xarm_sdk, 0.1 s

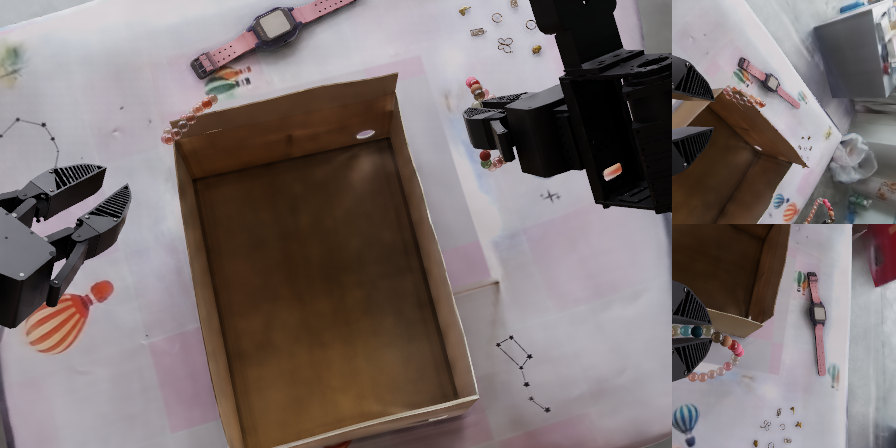R 430 -159 223, 49 24 -84, 19 -97 -16, 10. L 451 171 247, 48 -65 -59, -80 -59 0, 22. Camera 156 61 966, 28 -9 -96, -29 -96 0
right.set_servo_cartesian([430.2, -158.6, 222.5, -169.1, -31.4, 5.5])
right.set_gripper_position(92)
left.set_servo_cartesian([450.7, 171.1, 246.6, 179.6, -54.0, -53.2])
left.set_gripper_position(198)

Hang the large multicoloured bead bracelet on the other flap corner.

right.set_servo_cartesian([460.0, -147.8, 212.5, -168.4, -32.1, 4.5])
right.set_gripper_position(26)
left.set_servo_cartesian([450.7, 170.8, 246.8, 179.6, -53.9, -53.1])
left.set_gripper_position(207)
